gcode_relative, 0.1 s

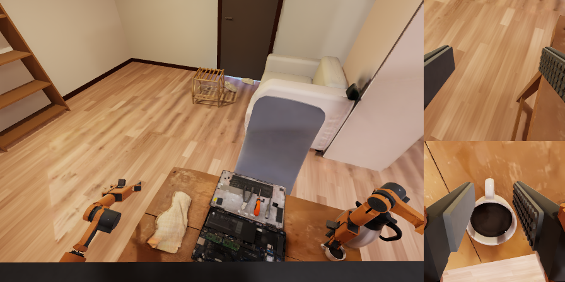R 306 -481 99, 0 0 -100, 84 -54 0, 34. L 560 401 131, 75 2 -66, 1 -100 -1, 73. Base. Camera 55 1 928, 71 0 -70, 0 -100 0

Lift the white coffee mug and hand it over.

T1 G91 G1 X-2.2 Y0.8 Z-8.4 A0.0 B0.1 C0.4 S36.1
